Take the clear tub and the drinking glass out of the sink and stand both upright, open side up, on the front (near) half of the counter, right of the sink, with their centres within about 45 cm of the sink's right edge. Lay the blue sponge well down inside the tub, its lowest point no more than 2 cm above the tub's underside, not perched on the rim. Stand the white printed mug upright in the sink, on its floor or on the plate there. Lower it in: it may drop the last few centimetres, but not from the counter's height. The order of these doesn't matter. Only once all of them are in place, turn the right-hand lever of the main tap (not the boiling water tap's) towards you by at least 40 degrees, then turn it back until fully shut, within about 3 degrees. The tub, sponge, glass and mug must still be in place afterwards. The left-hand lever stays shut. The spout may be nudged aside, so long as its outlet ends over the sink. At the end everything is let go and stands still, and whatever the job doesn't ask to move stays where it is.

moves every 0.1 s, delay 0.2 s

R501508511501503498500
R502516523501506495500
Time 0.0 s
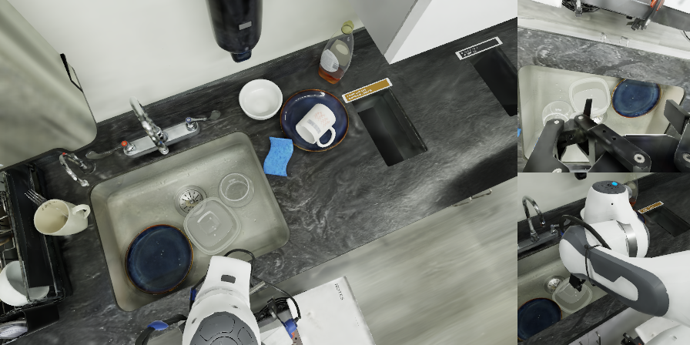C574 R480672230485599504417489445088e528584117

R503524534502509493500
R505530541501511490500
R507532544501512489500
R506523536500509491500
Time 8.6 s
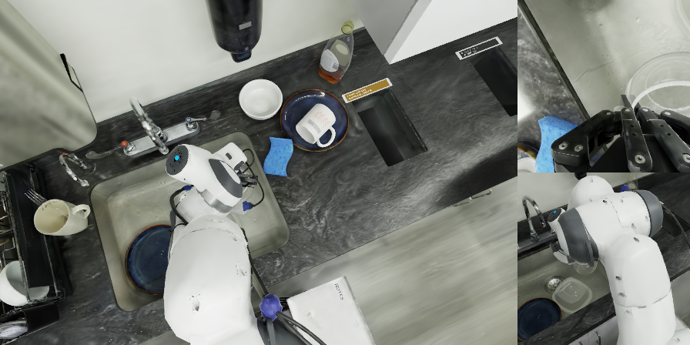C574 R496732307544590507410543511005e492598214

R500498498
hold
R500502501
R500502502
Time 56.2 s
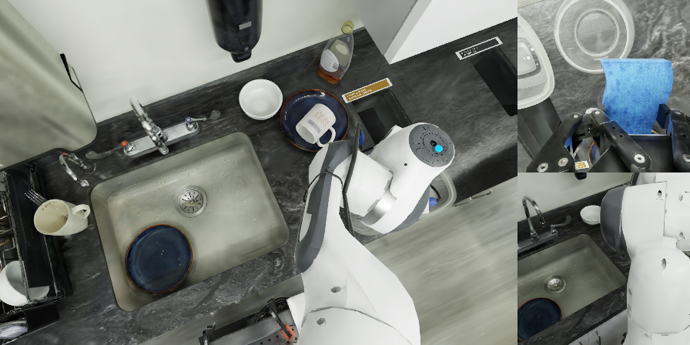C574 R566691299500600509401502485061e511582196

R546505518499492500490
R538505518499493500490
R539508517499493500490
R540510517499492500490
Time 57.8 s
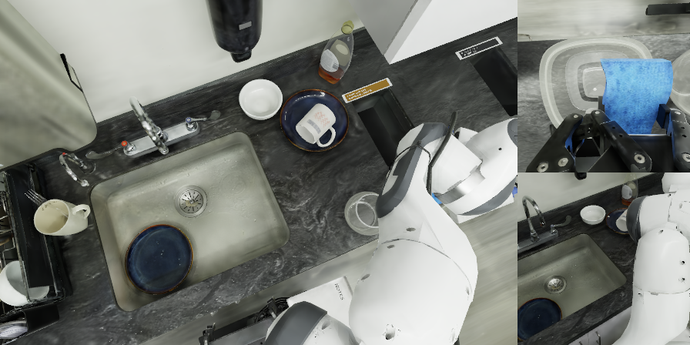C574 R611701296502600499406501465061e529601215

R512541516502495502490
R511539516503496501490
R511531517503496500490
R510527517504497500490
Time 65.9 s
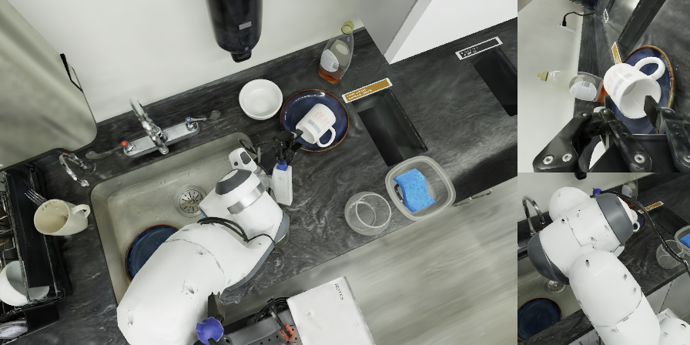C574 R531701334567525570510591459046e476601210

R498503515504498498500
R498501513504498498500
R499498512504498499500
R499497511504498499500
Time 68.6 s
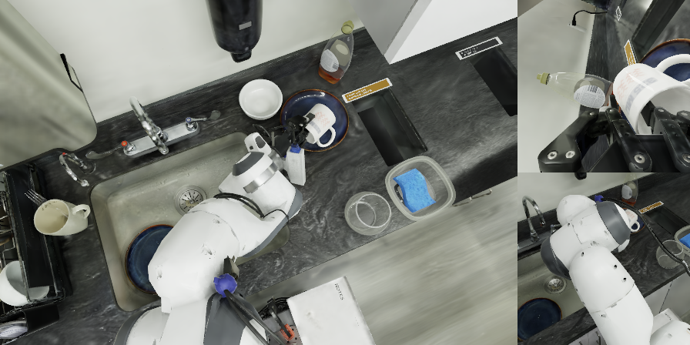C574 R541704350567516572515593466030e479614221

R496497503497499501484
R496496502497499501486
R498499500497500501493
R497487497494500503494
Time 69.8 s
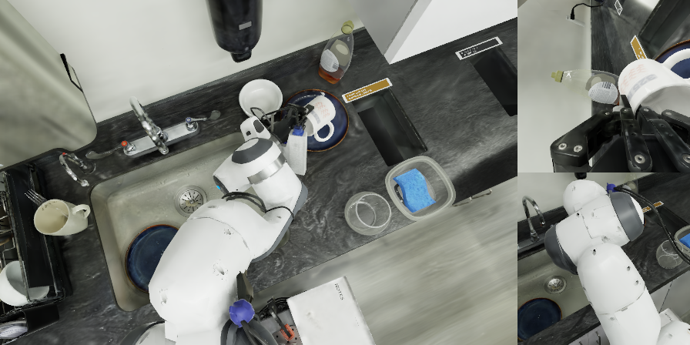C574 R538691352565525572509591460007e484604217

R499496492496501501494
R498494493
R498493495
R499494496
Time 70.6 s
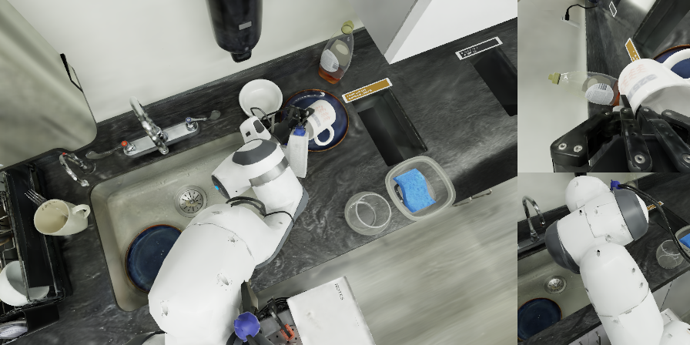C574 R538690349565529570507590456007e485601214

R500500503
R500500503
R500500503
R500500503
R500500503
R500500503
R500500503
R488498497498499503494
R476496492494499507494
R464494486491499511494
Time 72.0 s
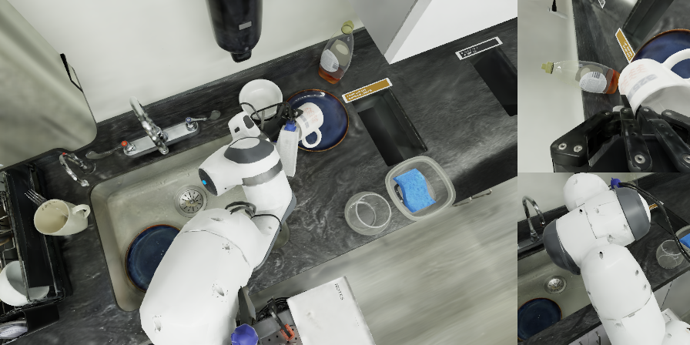C574 R528689348562540567499586449007e485598211

R457502467486499515494
R459507468486499515494
R460511468486499515494
R465512470486499514494
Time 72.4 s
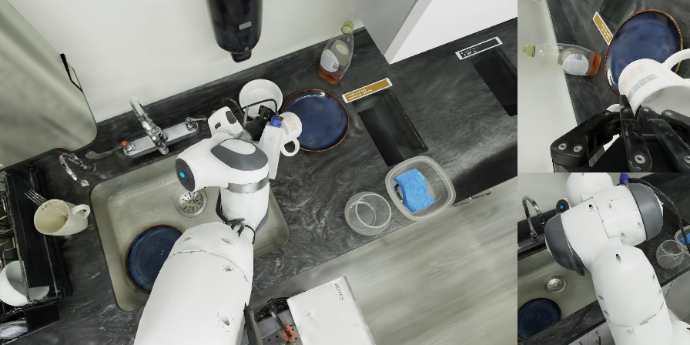C574 R514689341555557561487578438007e487591205

R465514471486499514494
R465516471486500515494
R467516472487500514494
R468519472486500514494
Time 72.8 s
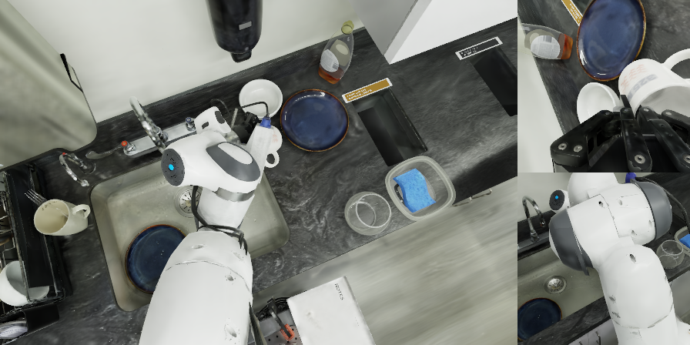C574 R502694335544573552476566429007e490589203

R469523472485500514494
R474520475486500512494
R477524477486500513494
R477530478485500514494
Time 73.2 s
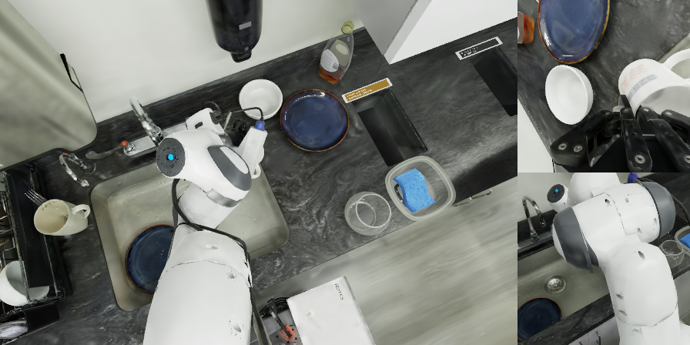C574 R491701330532585542467552421007e492589204

R482527482487500512494
R485534485486500513494
R486539488485500514494
R488534492487500512494
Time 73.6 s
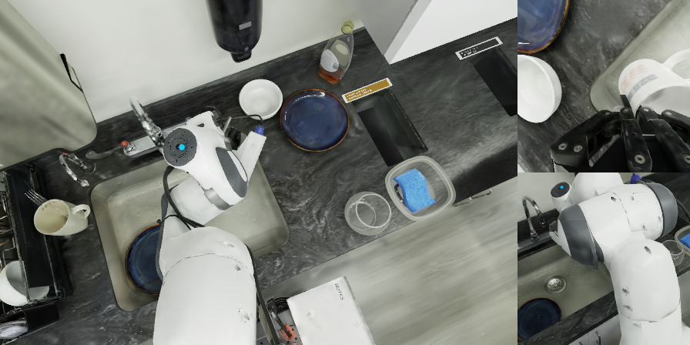C574 R484709324519593531462536415007e494590206

R489537495486500513494
R488540496485500514494
R489536497487500513494
R490539499489500512494
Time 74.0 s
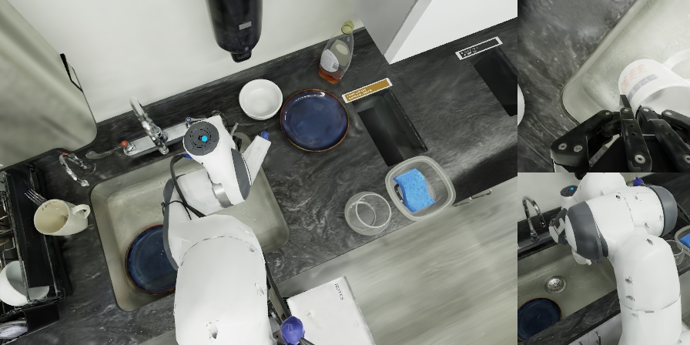C574 R482718321508598520459521412007e497593210

R491539500490501510494
R490537499491501509494
R490532499492501508494
R491522500493500506494
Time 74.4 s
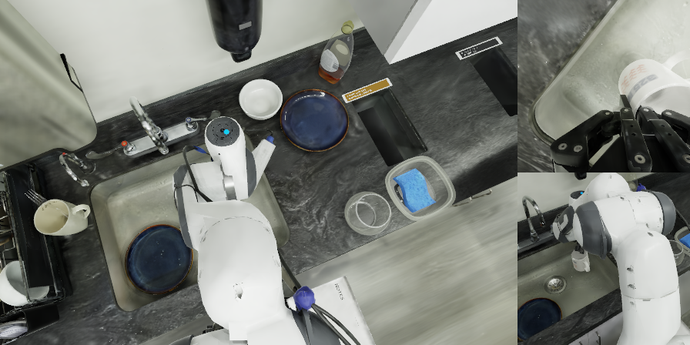C574 R480732320496600508457506410007e501601218

R492517500495500504494
R493513500496500503494
R494511499497501503494
R494510498497501503494
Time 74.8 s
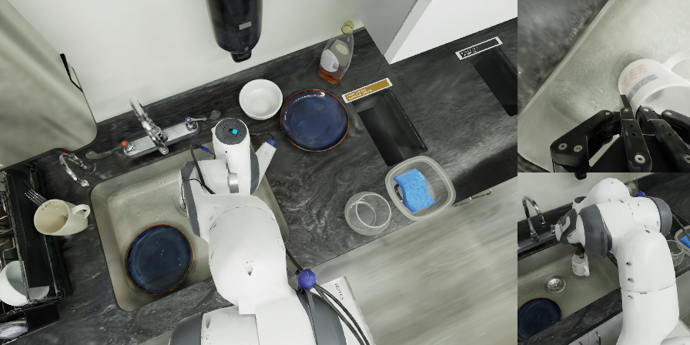C574 R479739320492600504457500410007e502606222

R495510498498501503494
R495509499498501502494
R495509500
R495509500
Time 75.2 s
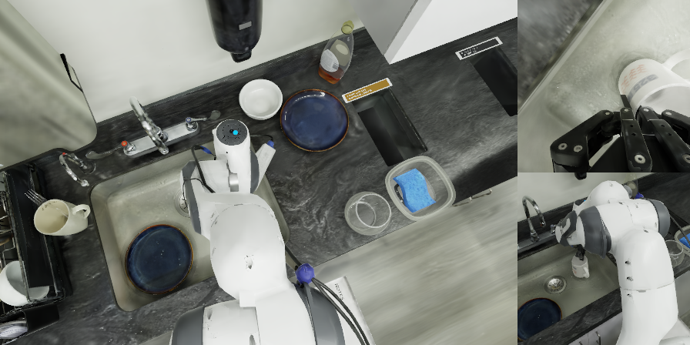C574 R479743320492600503457499410007e502609224

R495506501
R495504501
R495501501
R495500501
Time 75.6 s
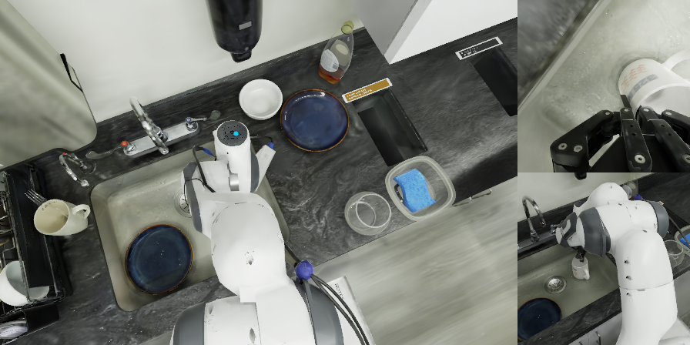C574 R479746319492600502457498410007e502610225

R495500501
R495500500
R496500500
R498500500
hold
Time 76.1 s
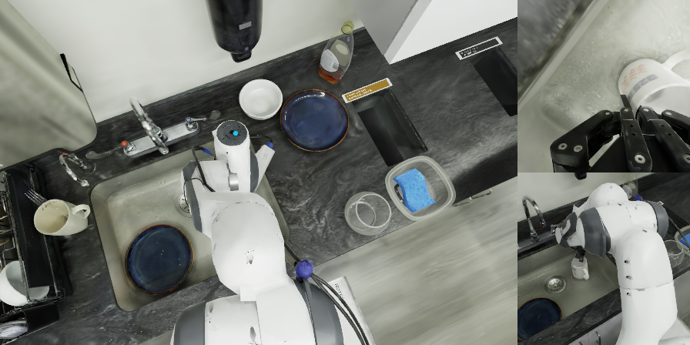C574 R478746319491600502457498410007e502611225

hold
hold
hold
hold
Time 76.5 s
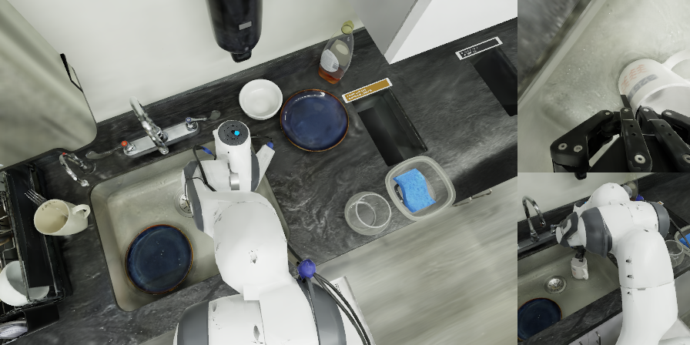C574 R478746320490599502457497410007e503611225

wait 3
R500500499500500500524
R500499499500500500524
R500499499500500500523
R501499498500500500514
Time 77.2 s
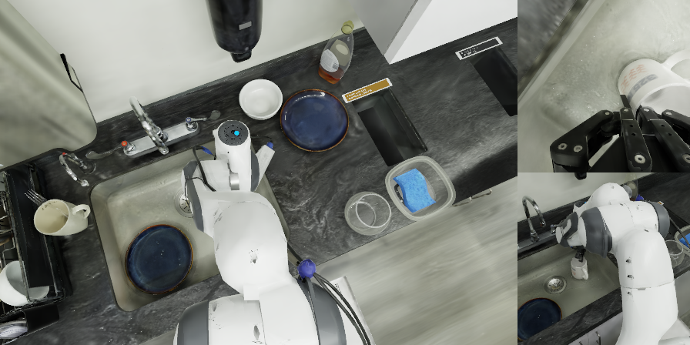C574 R478746320490599502457497410011e503611225

R502488497499500500506
R504477496
R504459500501498499500
R503445503503497499500
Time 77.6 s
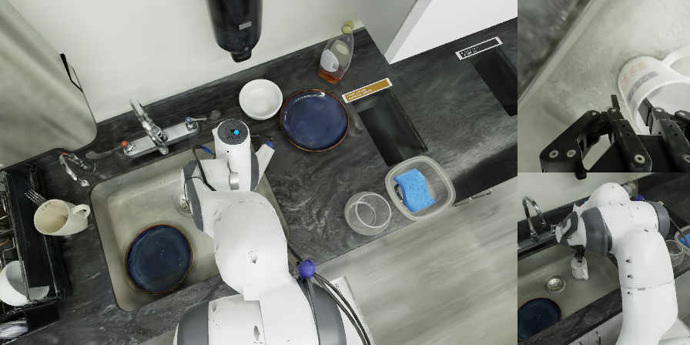C574 R478744321490599502457498410030e503610225

R498442513508492498500
R495445519512488497500
R494448523515484496500
R493451528517483495500
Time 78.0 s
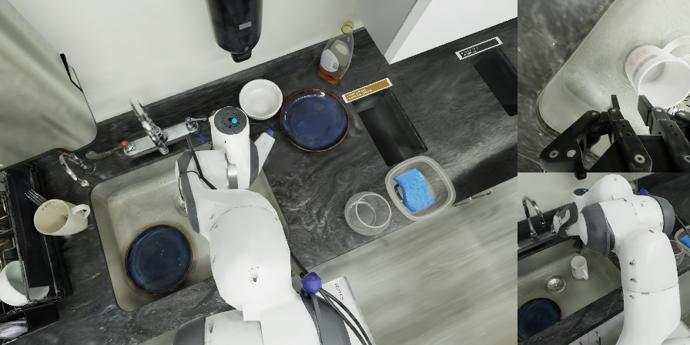C574 R477729326490599508458503409030e503605221

R493450531519482495500
R492449533519482495500
R491449534519482494500
R491449535519482494500
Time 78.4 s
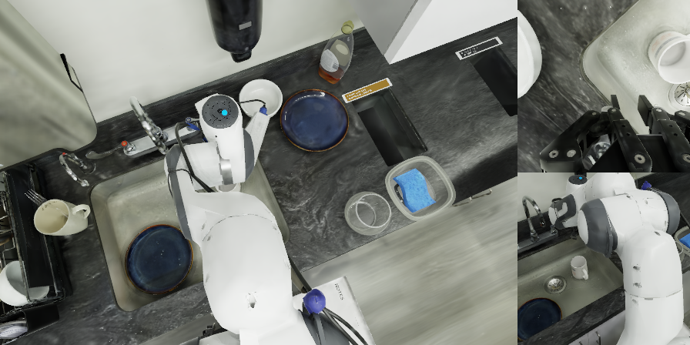C574 R474713336490597523471520406030e503599217

R492458531517484495500
R493466526514486495500
R497481517510490496500
R500492509506493497500
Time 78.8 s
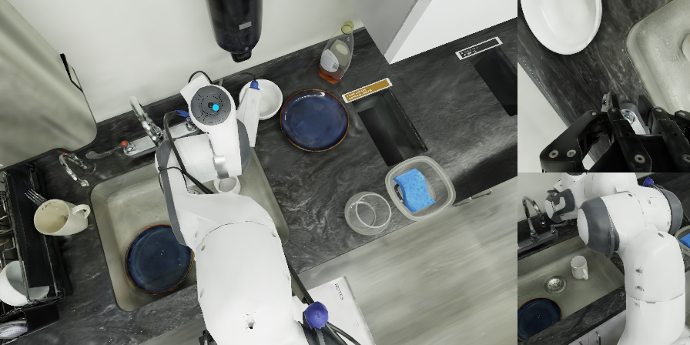C574 R471697346489592538486537408030e503597215

R502499504504495497500
R502501502503496498500
R502502502502496498500
R502502501502497498500
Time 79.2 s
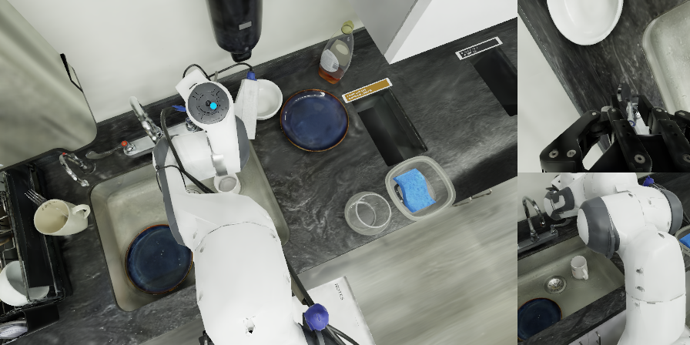C574 R470693349488590542490541410030e503597214

R502503501502497498500
R501503500
R500504499
R500503498
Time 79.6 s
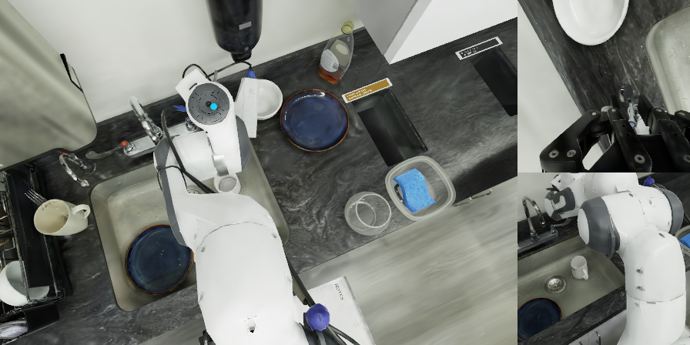C574 R470693350488589544493543410030e503597214

R500502499
hold
hold
hold
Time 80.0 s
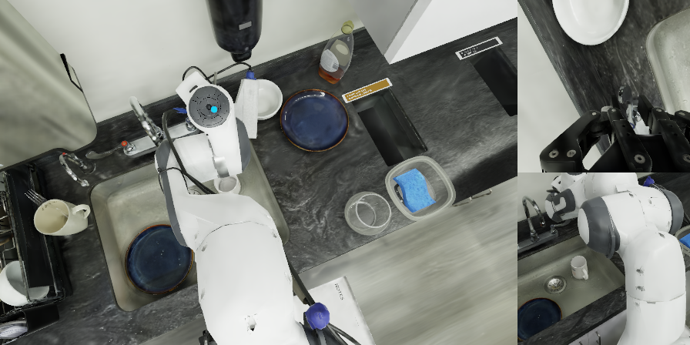C574 R470694349488589544494544410030e503597215

R498508504
R497517508
R496525512
R495529516500501501500
R496521511498507503494
R496516503496512506494
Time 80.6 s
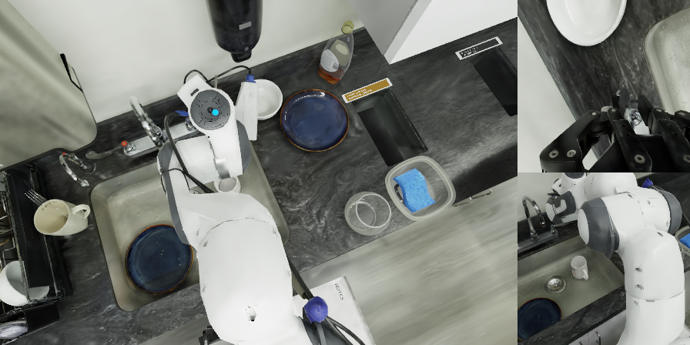C574 R470698350488589544494544410030e503598216

R495509494494518509494
R494504487493522512500
R493501480491524513500
R492501473490525512500
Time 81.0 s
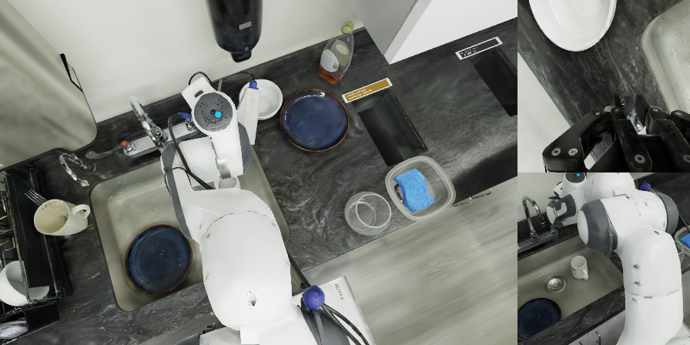C574 R470702350487589543483541410024e503601218

R490499468489526512500
R489498466488525511500
R492497471490519508500
R492496473490517506500
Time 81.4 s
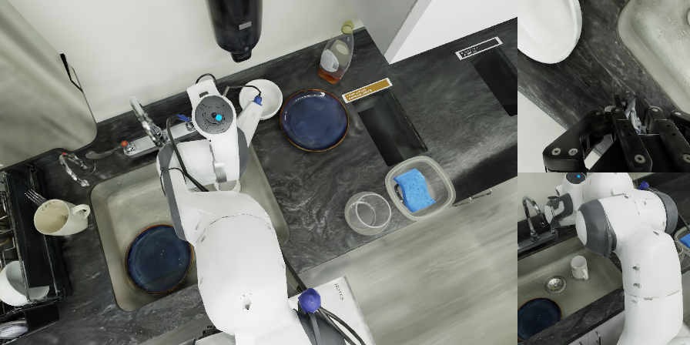C574 R467704347485590540458531415024e502600217

R493496475491516505500
R493496477491515505500
R493496478492514505500
R495496482493510503500
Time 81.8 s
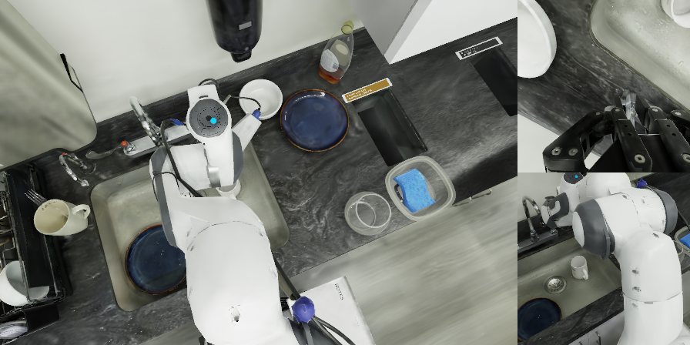C574 R465704342484591537444523420024e500597215

R495497482493510503500
R494497483493510503500
R493497482493511504500
R494496483493510503500
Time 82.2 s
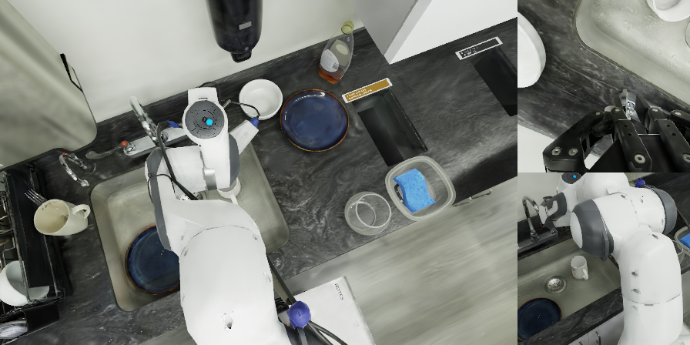C574 R463704340484592536436518425024e499596214

R496496485494507502500
R498496487495505501500
R499496488495504501500
R499496488496504501500
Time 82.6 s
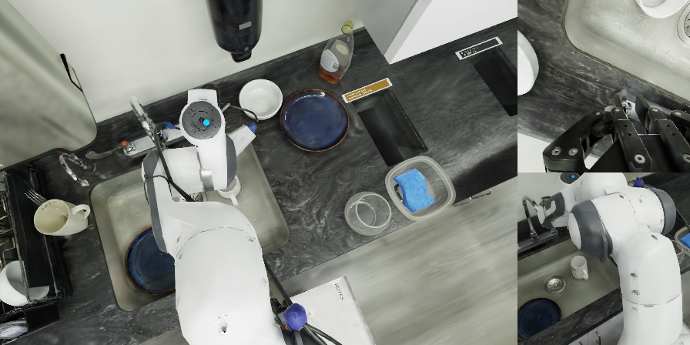C574 R462704338484593534432514428024e498596213

R499496489496503500500
R499495490497502500500
R499496493
R500497496
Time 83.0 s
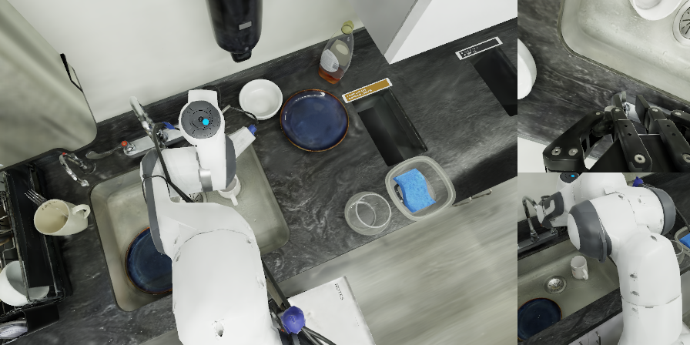C574 R462703336484593532430512430024e498595212

hold
hold
R500502502
R500502502
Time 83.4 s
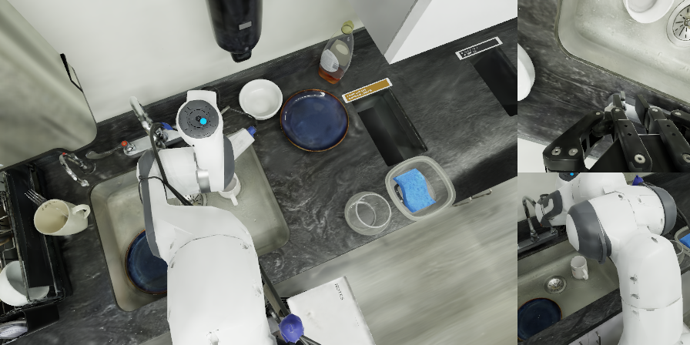C574 R462702335484594531429511430024e497594211

R500501503
R500501503
R500501503
R500501503
R500501503
R500501503
R503501506502496498500
R507501510503491497500
R512501516506484494500
R515501522508480492500
R515501528510477490500
R513501532511475490500
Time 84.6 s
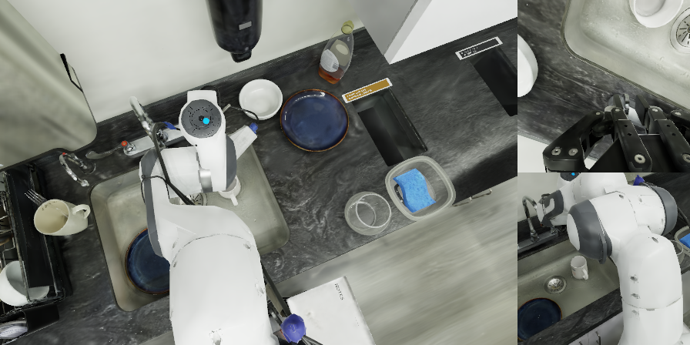C574 R464702335485594531436515425024e498594211

R509501534511474489500
R507501535512474489500
R504501535511475489500
R502500534510477490500
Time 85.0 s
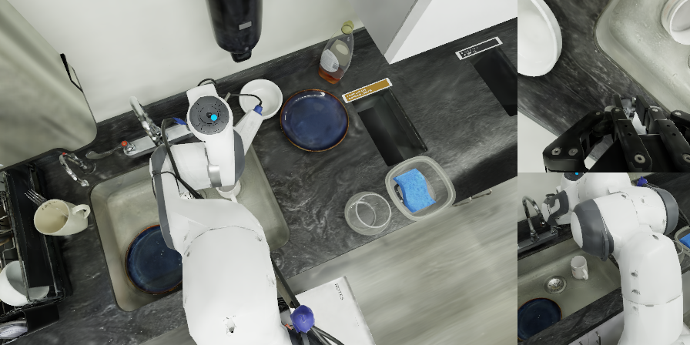C574 R468702340487593535454525415024e500596213

R500500528508483492500
R498499526507486494500
R497499524507489496500
R497499523506490496500
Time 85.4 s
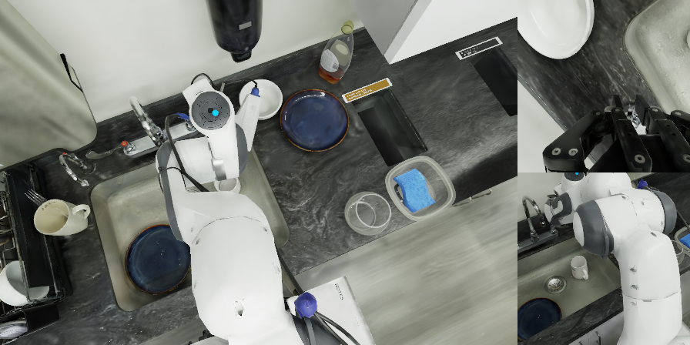C574 R470703347489591539478536409024e501599217

R497499522506491497500
R497499522506491497500
R497499522505492497500
R497499520505493498500
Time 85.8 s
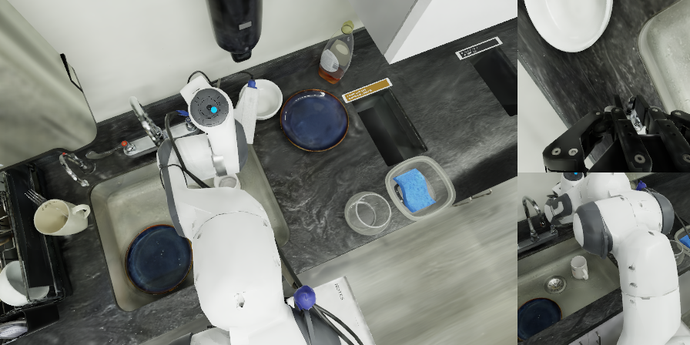C574 R470703350489591541486539409024e501601219

R497499517504495499500
R497499513503496500500
R497499511503497500500
R498499510503497500500
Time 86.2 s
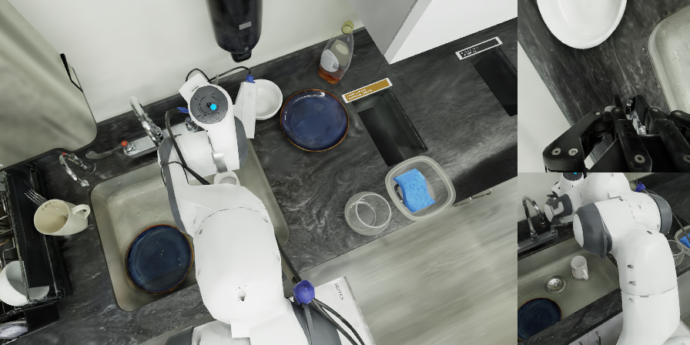C574 R470703353489590542491541409024e501603220

R498499510503498500500
R498499509503498500500
R499499507
R499499505
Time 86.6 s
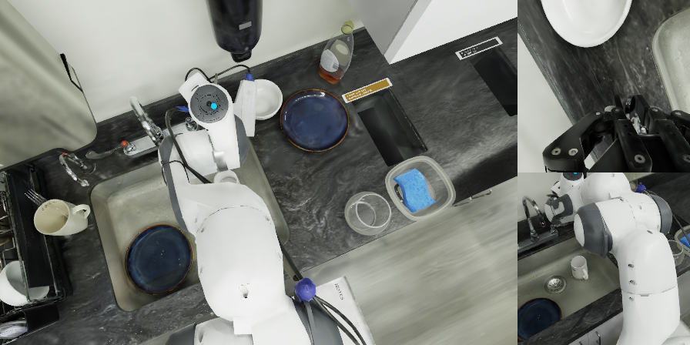C574 R469703354489590542493542409024e501604220

R499499505
R499499505
R499499505
R499499505
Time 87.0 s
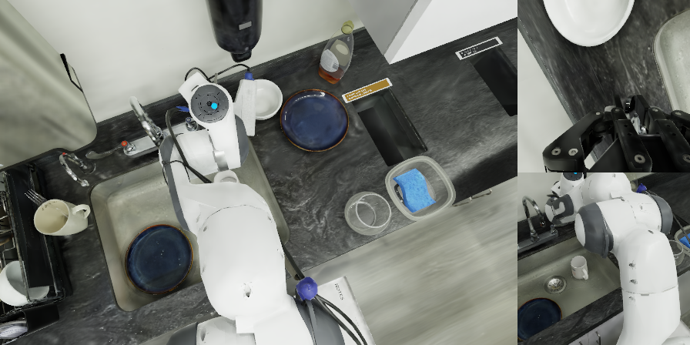C574 R469703354489590543494542410024e501604221

R499499505
R499499505
R499499505
R499499505
R499499505
R499499501502500501510
R500498497502500501510
R502487490501500500511
R504477481
R509461466499500500529
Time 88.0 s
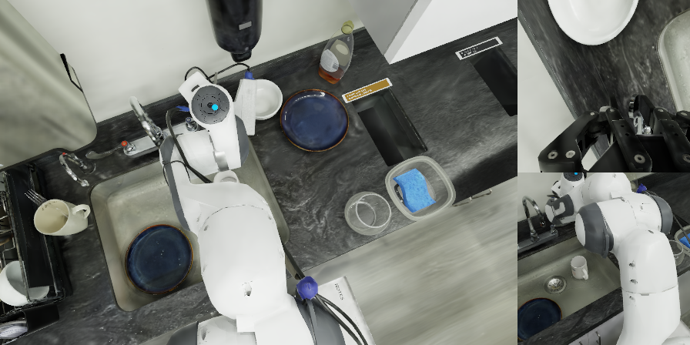C574 R469702355488589544494544410034e502604221

R513449451498500499527
R517450442498501499540
R518457436496501499540
R514475444495501499532
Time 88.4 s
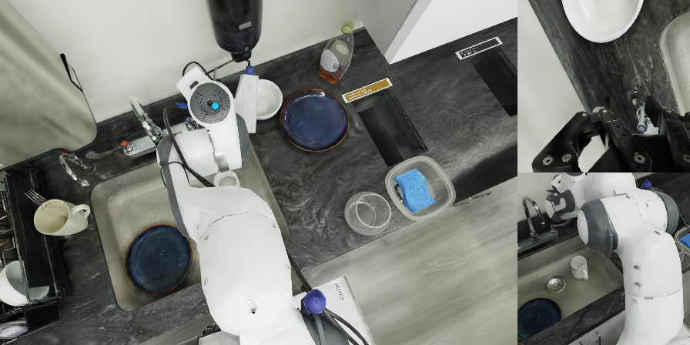C574 R470692354487587547494547412052e503599216

R510490454495501499523
R506500464495501500515
R504505471495501500506
R504504476495501501500
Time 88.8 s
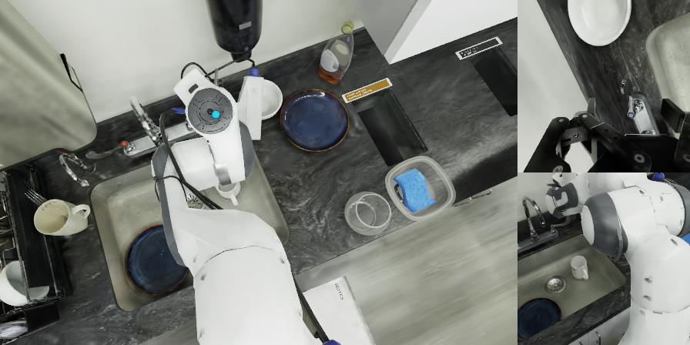C574 R473683345488587548494547412085e504590207

R504502479496501501500
R504500481496500500500
R503500485497500500500
R502501490
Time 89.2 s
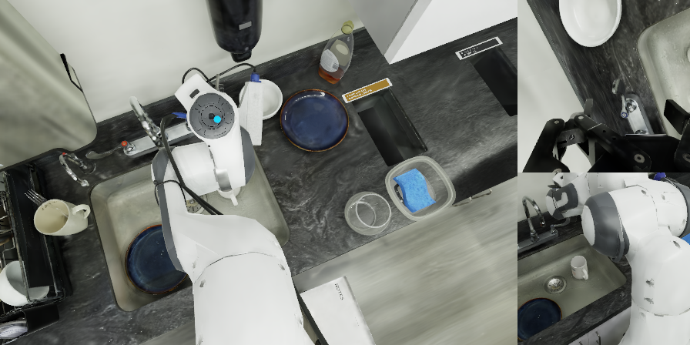C574 R473684342488588546493545411088e505588205

R501501495
R500502499
R499502502
R499501503
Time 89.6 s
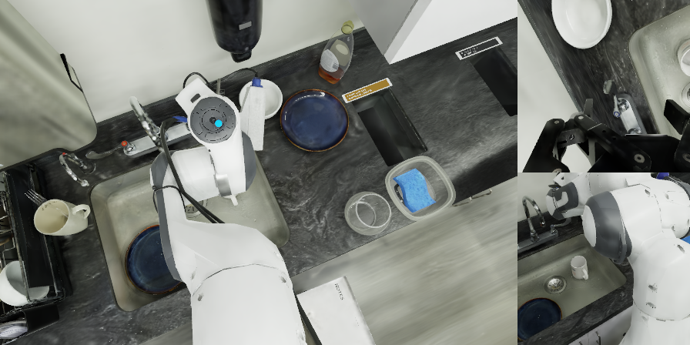C574 R474684338488589544493543410088e505586203

R499501503
R499501504
R499501504
R499501504
R499501504
R499501504
R499501504
R500500504
R500500503
R500500502
hold
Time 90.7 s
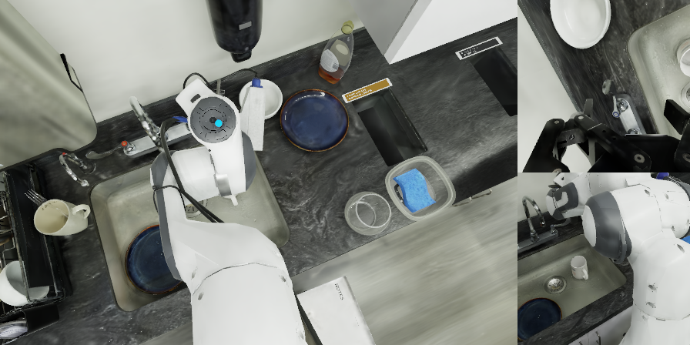C574 R474684338488589544493543410088e505587203

hold
hold
hold
hold
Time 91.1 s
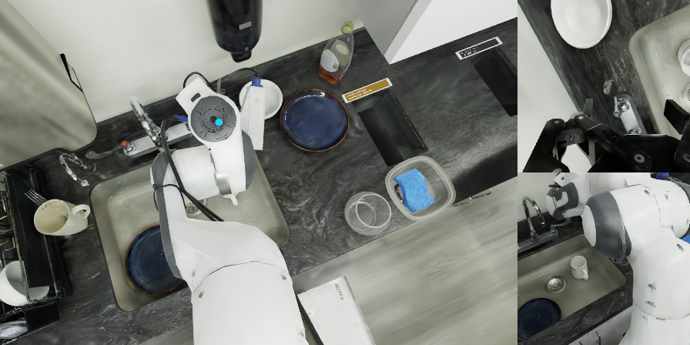C574 R474684339488589544493543410088e505587204

hold
hold
hold
hold
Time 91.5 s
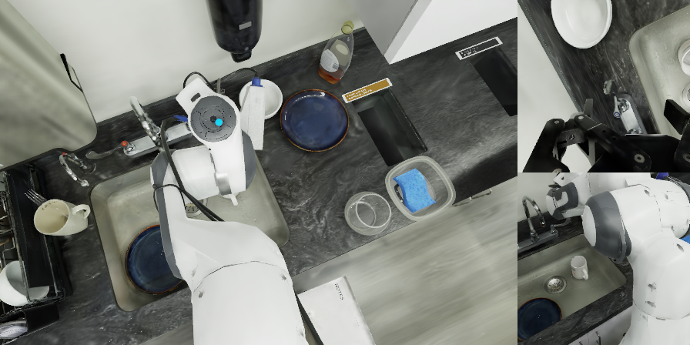C574 R474684339488589544493543410088e505587204

hold
hold
hold
hold
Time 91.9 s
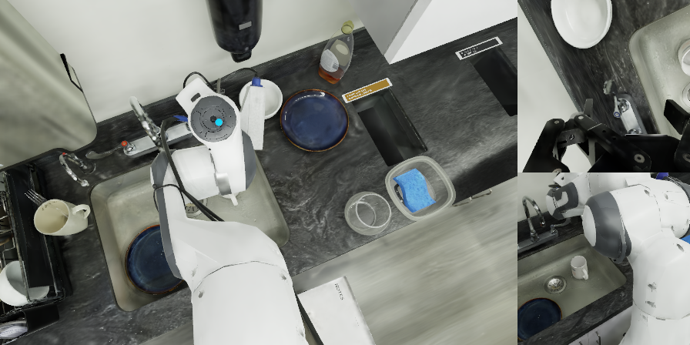C574 R474684339488589544493543410088e505587204

hold
hold
hold
hold
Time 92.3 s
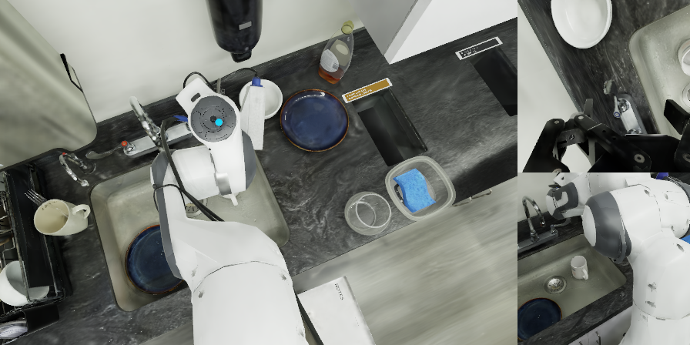C574 R474684339488589544493543410088e505587204

done
